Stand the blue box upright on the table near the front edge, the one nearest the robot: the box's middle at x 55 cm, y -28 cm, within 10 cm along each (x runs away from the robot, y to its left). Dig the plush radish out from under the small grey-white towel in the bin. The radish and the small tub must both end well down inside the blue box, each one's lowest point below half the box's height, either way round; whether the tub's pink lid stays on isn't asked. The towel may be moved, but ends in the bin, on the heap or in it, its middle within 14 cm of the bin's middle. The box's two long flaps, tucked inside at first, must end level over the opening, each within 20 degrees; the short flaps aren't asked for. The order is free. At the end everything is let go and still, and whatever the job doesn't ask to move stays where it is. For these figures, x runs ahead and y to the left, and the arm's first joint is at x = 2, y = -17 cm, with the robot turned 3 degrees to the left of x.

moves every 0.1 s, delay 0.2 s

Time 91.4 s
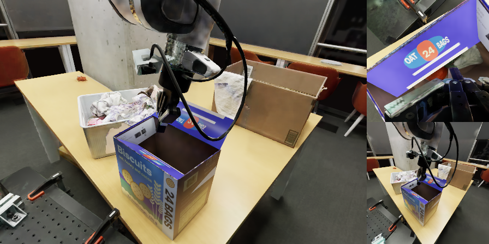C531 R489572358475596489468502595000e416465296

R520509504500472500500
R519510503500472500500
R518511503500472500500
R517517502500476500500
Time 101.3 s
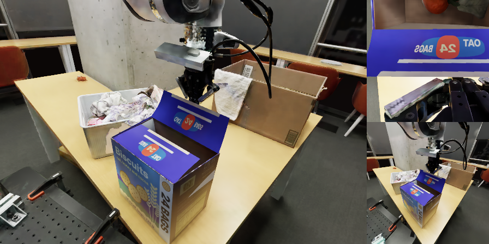C531 R511566376500600501424500565000e422469301

R459508455
R463510460
R462520459
R464527460
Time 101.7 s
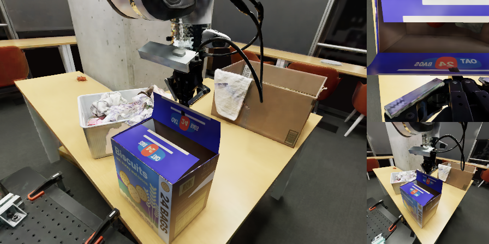C531 R504565368501600501424500565000e414464295

R471522468
R475524473
R478526477
R482524482
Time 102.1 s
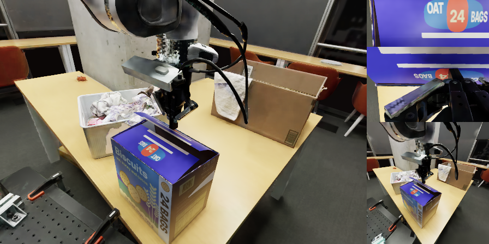C531 R497572360500600500424500565000e410461291

R485522486
R489513489
R491507491
R490485490
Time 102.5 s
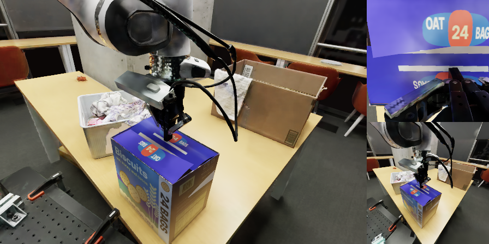C531 R494578357500600500424500565000e409461290

R489465487
R484449483499500501540
R480438478499500501540
R477435475499500501540
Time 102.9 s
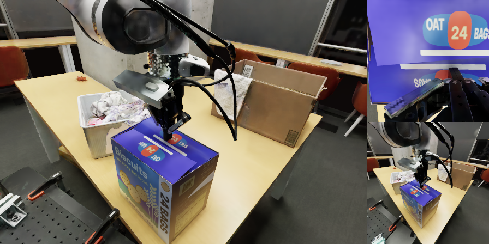C531 R494575356501600501424500565002e407460289

R475437473499499501540
R479457477498499501540
R483476483498499502540
R488493488498500502540
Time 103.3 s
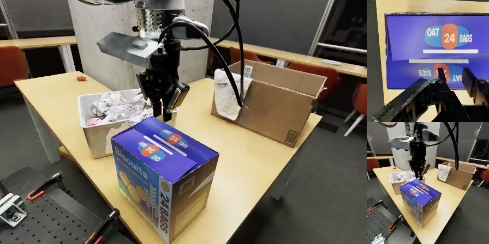C531 R490557352501600502424500565034e397457283

R491502490498500502540
R492504491498500502533
R492504491498500502524
R493503492498500502515
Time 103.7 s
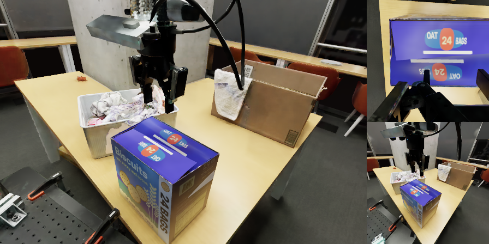C531 R489552351502600502424500565069e394456280

R494502495499500501506
R495500497
R496499499
R497498499
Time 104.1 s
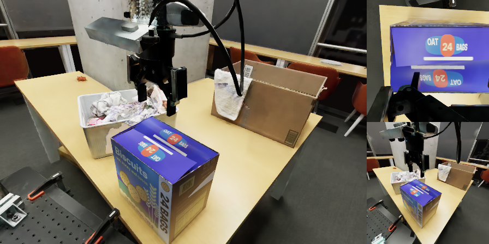C531 R488553349499600500424499565089e394456280

R499498500
hold
hold
hold
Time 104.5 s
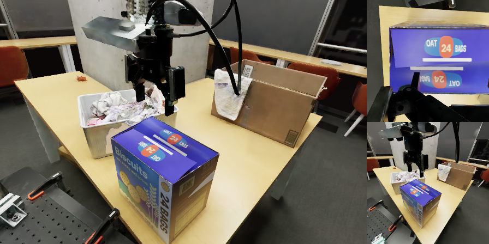C531 R487553348500600500424500565089e393456280

hold
hold
hold
hold
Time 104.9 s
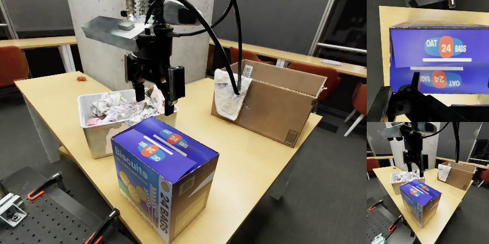C531 R487553348500600500424500565089e392456280

hold
hold
hold
hold
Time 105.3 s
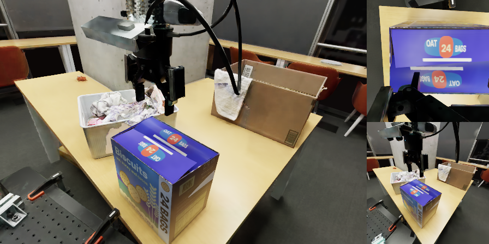C531 R487553348500600500424500565089e392456280

hold
hold
hold
hold
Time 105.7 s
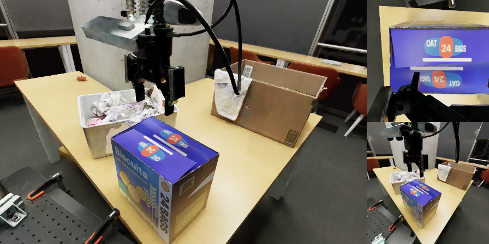C531 R487553348500600500424500565089e392456280

done
